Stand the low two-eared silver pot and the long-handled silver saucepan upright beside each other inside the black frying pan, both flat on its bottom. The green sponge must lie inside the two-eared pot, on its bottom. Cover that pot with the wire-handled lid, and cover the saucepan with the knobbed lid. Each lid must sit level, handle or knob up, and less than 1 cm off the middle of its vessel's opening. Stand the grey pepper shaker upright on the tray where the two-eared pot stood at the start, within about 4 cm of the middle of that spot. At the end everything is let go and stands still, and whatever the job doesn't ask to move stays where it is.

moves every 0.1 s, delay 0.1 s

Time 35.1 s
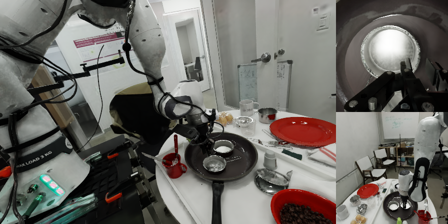C520 R519611378503600495448506585027e468449364

R573485472502515501500
R582488471502517501500
R586490473503518500500
R586493476503519500500
R583499480503518500500
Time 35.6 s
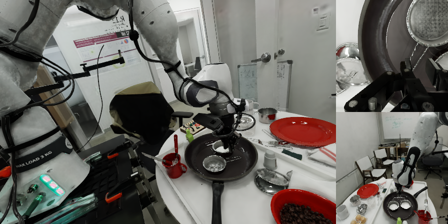C520 R545601366500600496466504594027e472449354

R581503483503518500500
R572508487503515499500
R564511490503513499500
R551513495503510499500
R541514499502507499500
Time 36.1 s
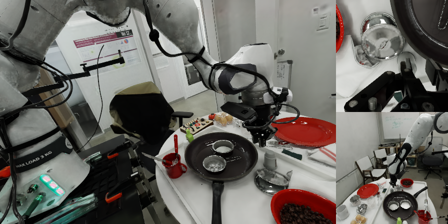C520 R568596358499600498483502599027e477456348

R529515504502505499500
R520515506501503499500
R513515507
R510514507
R508513506
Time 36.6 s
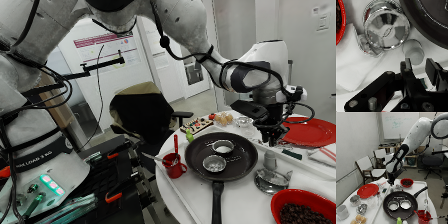C520 R573597357499600499486501599027e479462347

R508512506
R507510505
R507507504
R505503503
R504499501
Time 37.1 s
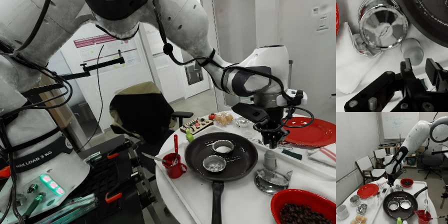C520 R575601359500600499487500599027e480465348

R501497500
R500497499
R498498498
R497499499
R497499499
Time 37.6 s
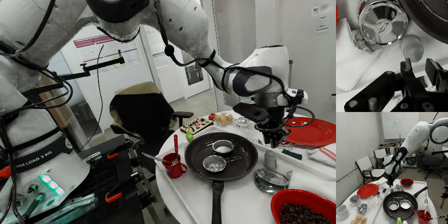C520 R575601359500600499487501599027e480466348

R497499500
R497499500
R497499500
R497499500
R497499500
R498499500
R498498500
R498498500
R499498500
R499498500
R500498500
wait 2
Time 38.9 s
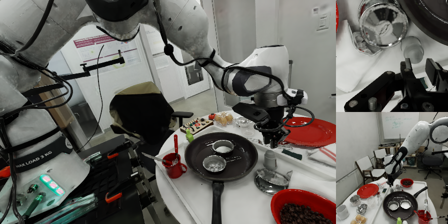C520 R575600359500600499488501599027e480465348

hold
hold
hold
R502506501501500500532
R503511501501500500532
R503517502501500500529
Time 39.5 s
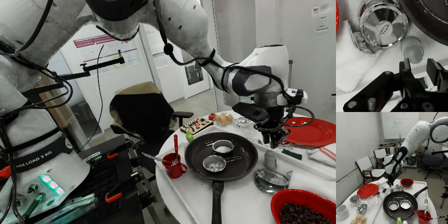C520 R574600359500600499488501599039e480466348

R503523502501500500520
R504527502501500500511
R507529502
R510530502
R512530502
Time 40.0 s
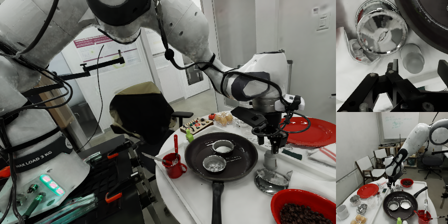C520 R572606359497600499487501599060e480469348

R513530502
R514530502501500497500
R514526502501500497500
R514523502501500496500
R513519502501500496500
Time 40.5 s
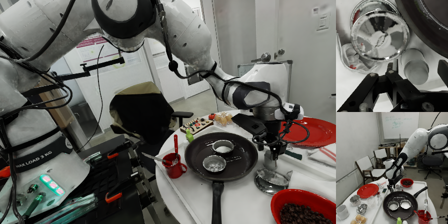C520 R572613359497600499487501599060e481474348

R511515502501500497500
R511512502501500497500
R511510502501500497500
R512509502501500497500
R511509502501500497500
R511509502501500497500
R511509502
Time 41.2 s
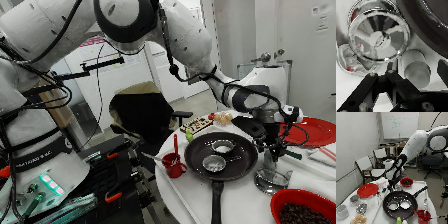C520 R572614359498600499487501599060e481477348

R510509502
R509507501
R506503501
R504500501
R502498501
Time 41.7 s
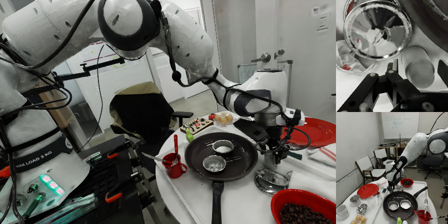C520 R575617359500600500487500599060e481480347

R500497501
R498498500
R497499500
R497499500
R497499500
R497499499
R497499499
R497499499
R497499499
R497499499
R497499499
R497499499
R498498500
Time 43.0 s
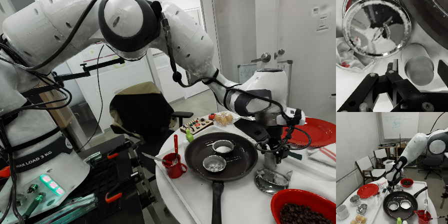C520 R575617359500600500487500599060e481480347

R499498500
R499497500
R499497500
R499497500500500501460
R499498500500500501460
R499499500500500500460
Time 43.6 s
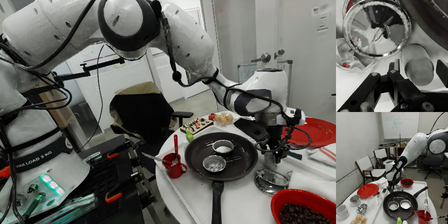C520 R575616359500600500487500599047e481480347

R499500500500500500460
R499500500500500500461
R500500500500500500462
R498491499500500500462
R495482498500500500462
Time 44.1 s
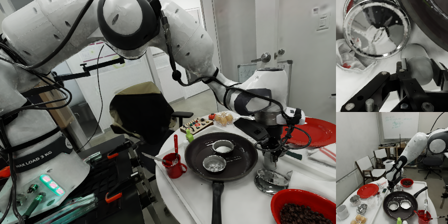C520 R574616359499600500487500599038e481477347

R491466494
R489453491
R479451481
R470454472
R454466458
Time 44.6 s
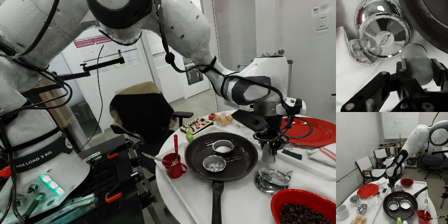C520 R571603356498600500487500599038e480465346

R443476447
R436488441
R435494440
R435504443
R438512446501501497490
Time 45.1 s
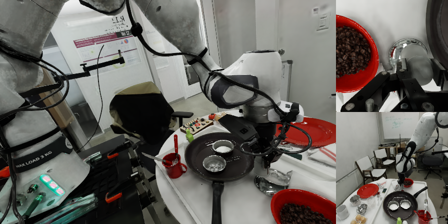C520 R549600335497600499487501599038e476449338

R445521454501501497490
R453527460501501496490
R467527470501500496490
R479526478501500496490
R494526488501501496490
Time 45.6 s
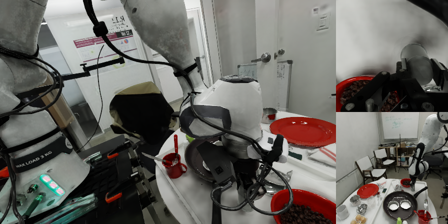C520 R528609319497600500487500599038e476447329

R503527494500501496490
R509525498500501496490
R512523500500501497490
R514519499500501497490
R516515498500501496490
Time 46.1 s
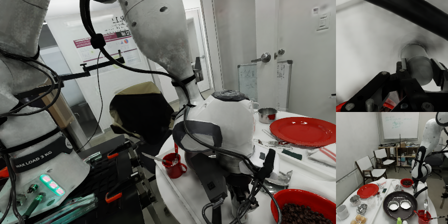C520 R525614319497600500486500599038e477449326

R516512497500501496490
R516511497500501496490
R516510497500501496490
R516509497500501496490
R516509497500501496490
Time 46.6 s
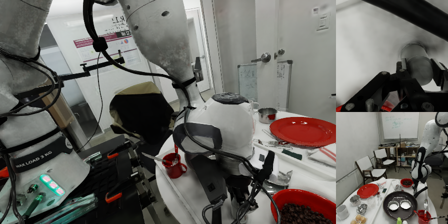C520 R526615319498600500487500599038e478451326

R514509497500501497490
R510508498
R506505499
R503504500
R500504500
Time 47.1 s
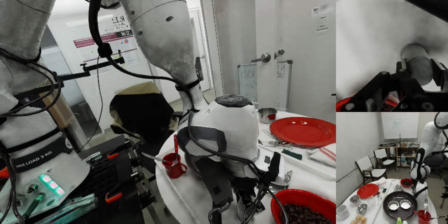C520 R529616318500600500487500599038e479453326

R498504500
R498504500
R498503500500500500524
R498503500500500500524
R498503500500500500524
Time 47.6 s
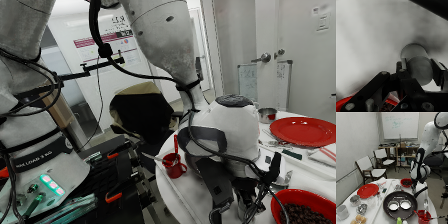C520 R530616318501600500488500599044e479453325

R498502501500500500517
R496491501500500500508
R494480502
R495467501
R495456502
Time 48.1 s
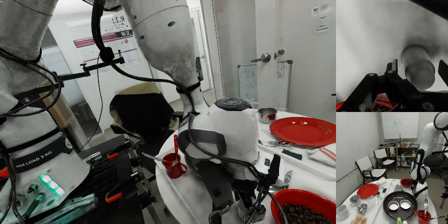C520 R530617318501600500488500599061e479453325

R498453504
R499454507500499501500
R511463518500496499500
R523471527501494497500
R539479539501491494500
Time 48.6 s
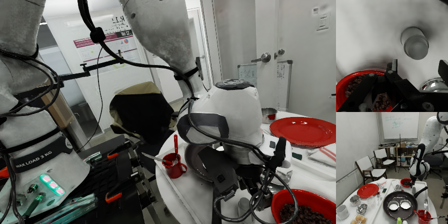C520 R536606321506600501486500599061e476447326

R555485546502490491500
R566490548502489489500
R573497549502488487500
R575505547502488487500
R575512547502488486500
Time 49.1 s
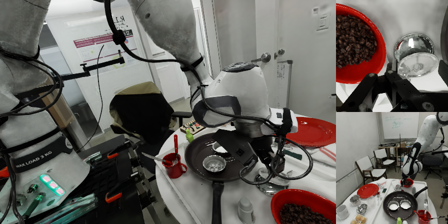C520 R559601339520598507474498597061e478452330

R576518547503488486500
R576522548503487486500
R574526546503488486500
R573527544504488486500
R564526538504490487500
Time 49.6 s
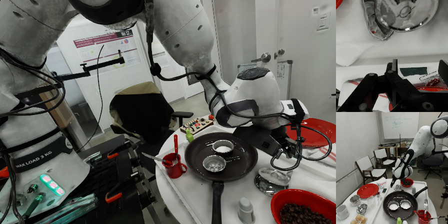C520 R584607356534593516461499592061e482470332

R557524532504491489500
R543519524502493492500
R531514519501494494500
R519508514500495497500
R511504512500495499500
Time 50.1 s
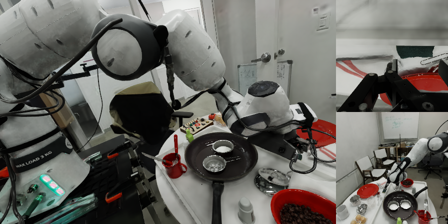C520 R598613363544587522456500590061e483489332

R506501511499496501500
R503499510499496501500
R501499510499496502500
R500499511499496502500
R499499509499497502500
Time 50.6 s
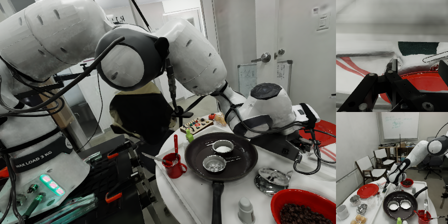C520 R599613364543587523454500589061e483493332

R499500506
R499501504
R499501502
hold
hold
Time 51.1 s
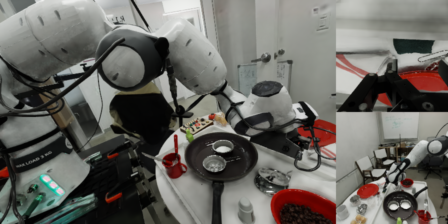C520 R599614366542588524452500588061e483493333

hold
hold
hold
R505508500499501500521
R509516502499502500521
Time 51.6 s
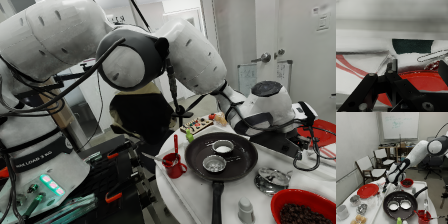C520 R599614366542588523453499588064e482495333

R510523503499502499518
R509528503500502499509
R507528501
R505525499
R505519497
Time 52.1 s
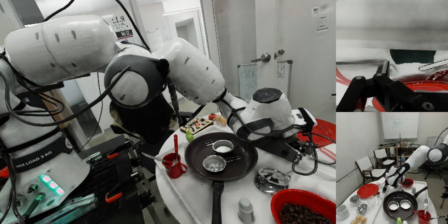C520 R600622367541588522454499589083e480504336

R505514497
R504509497
R504506498
R503503498
R503501498
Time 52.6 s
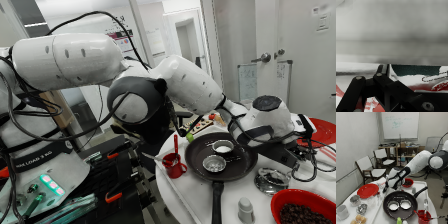C520 R601626367542588522454500589083e477512337

R502501498
R502500499
R501501499
hold
hold
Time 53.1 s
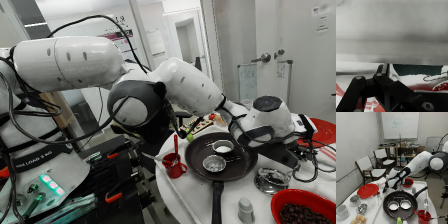C520 R602626366543588522455500589083e476514338

hold
hold
hold
hold
R499501500500499500460
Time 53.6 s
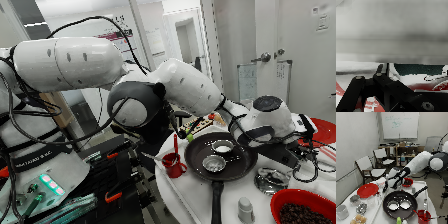C520 R602626366543588522455500589081e476514338

R499500500500499500460
R500500500500499500460
R500499500500499500460
R501498500500499499460
R501498500500499499460
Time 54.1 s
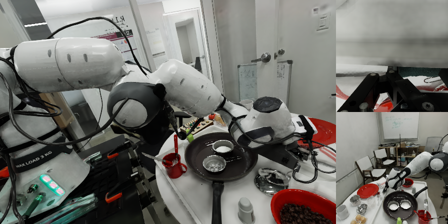C520 R601627366543588522454500589059e476515338

R501498500500500500460
R501498499500500500460
R501496501
R501495503501500499490
R502494505
R503493507
R503493507501500498490
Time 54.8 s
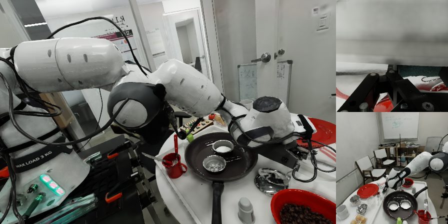C520 R601626368543588523454499589059e476514338

R504493509
R504493510501500497490
R504494511500500497490
R504494511500501496490
R504495511500501496490
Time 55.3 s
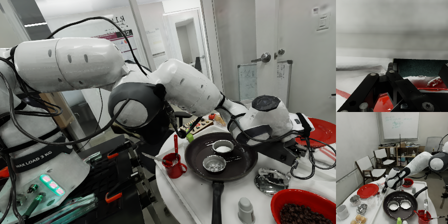C520 R602625370544587524453499588059e476514339

R505493510500501497490
R506492507
R508487505
R508483504
R506476504
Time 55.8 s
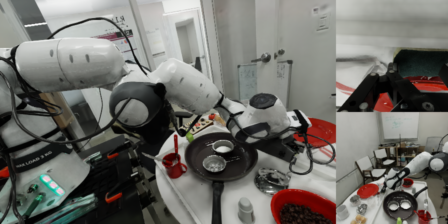C520 R603623373545586524452500588059e476513340

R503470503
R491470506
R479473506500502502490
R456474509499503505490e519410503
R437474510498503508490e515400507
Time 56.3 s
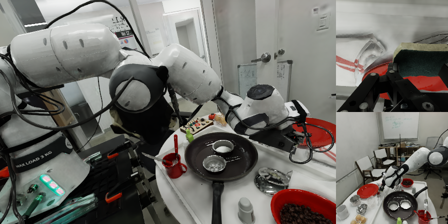C520 R604614378548584526452501588059e479501341

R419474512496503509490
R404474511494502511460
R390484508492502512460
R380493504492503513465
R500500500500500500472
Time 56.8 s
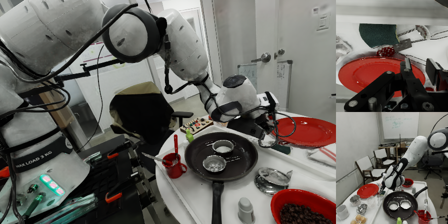C520 R580608391541588525450498586018e482480345

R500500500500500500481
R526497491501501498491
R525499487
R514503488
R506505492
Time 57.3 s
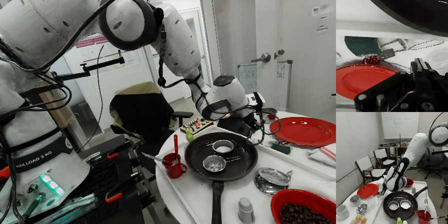C520 R579607392540588525449499586000e481475347

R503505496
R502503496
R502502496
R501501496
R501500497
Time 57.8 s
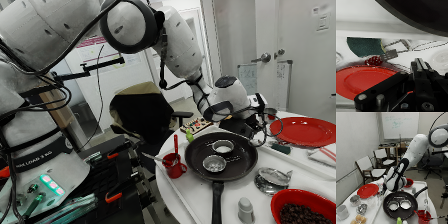C520 R580608392540588525449498586000e481476347

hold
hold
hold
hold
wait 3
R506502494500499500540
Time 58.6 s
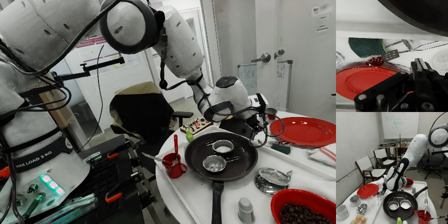C520 R580608391540588525450498586000e482477346

R513504488500498500540
R526508476500496499540
R536512465500494498540
R540514461499493498540
R539515462500493498540
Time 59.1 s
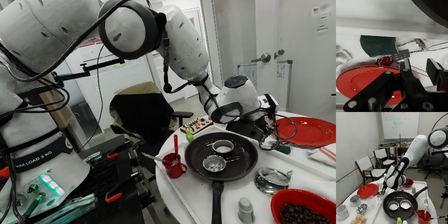C520 R588610381538588527445499584043e483482340

R531513473500494497540
R523510485500495497533
R514508497500496497524
R508505505500497498515
R505503508500497498507
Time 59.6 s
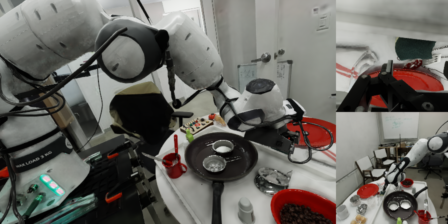C520 R595613374539588528442499582081e483489334

R503501507
R502501505
R502501504
R501501504
R501501503
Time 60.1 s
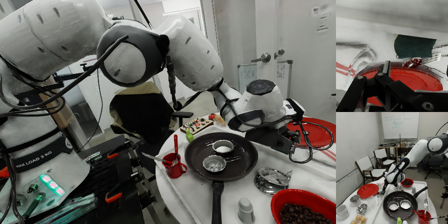C520 R595613375539587529441500581081e483491334

R500501502
hold
hold
hold
hold
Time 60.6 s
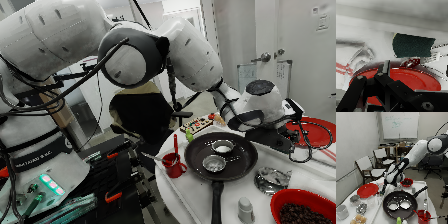C520 R595613376539587529440500580081e483492335

hold
R504508501
R508516503500501501500
R509524503
R510530503
R508529501
R507526499
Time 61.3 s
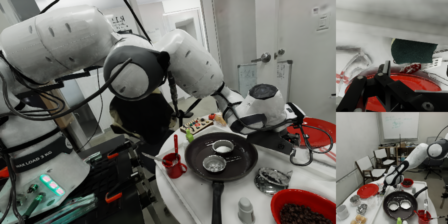C520 R596621377537588530440498580081e480501337

R506521498
R506516497
R505511497
R505507498
R504504498
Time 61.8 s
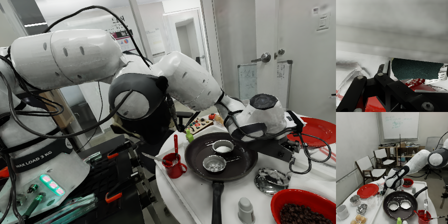C520 R597626377538588529441499581081e478510339

R503502499
R503501499
R502500499
hold
hold
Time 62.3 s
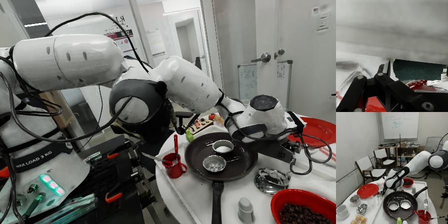C520 R598626377539587529441499581081e477512339

hold
hold
hold
hold
hold
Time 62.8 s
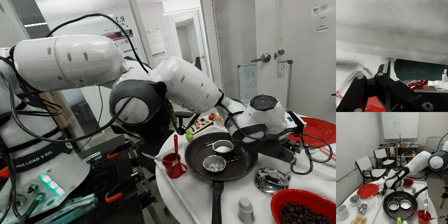C520 R598626376539588529441500580081e476513340

hold
R500500500500501500460
R500500500500501500460
R500500500500501500460
R500500500500501500460
R500500500501501500460
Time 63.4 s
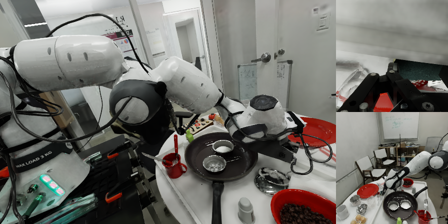C520 R598627376539588528441500580059e476513340

R500500500501501500460
R500500500501501500460
hold
hold
hold
